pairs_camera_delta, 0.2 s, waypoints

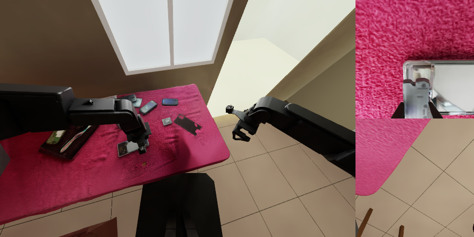R 292 55 500, -2 53 85, 61 -67 42, 99. L -175 103 544, 0 53 85, -93 31 -19, 20. Base. Camera 563, 1 -53 -85

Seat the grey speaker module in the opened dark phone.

R: position x=+0 y=+0 z=+0 rotation rx=+0.0 ry=+0.0 rz=+0.0 | L: position x=+3 y=-2 z=+4 rotation rx=+0.6 ry=+0.3 rz=+0.2 grip=-11 | base forward=+0 left=+0 turn_left=+0.0
